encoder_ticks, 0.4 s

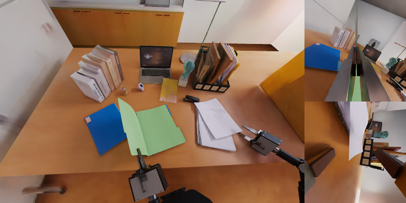R joints 84 -73 -63 -115 62 57 -129, 535 -474 49, 90 31 -31, 30 10 95, 74. L joints -82 -101 152 -119 92 62 -83, 572 225 201, 99 11 11, 5 -88 47, 1. Torso joints 498. Base. Camera 483 207 745, 52 -19 -83, -28 -96 4
3005,1218,1333,735,2756,2696,578,74,1114,900,3781,689,3099,2754,1109,1,498,0,0,2048

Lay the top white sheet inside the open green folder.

3020,1215,1325,742,2745,2699,582,74,1114,900,3781,689,3099,2754,1109,0,498,0,0,2048
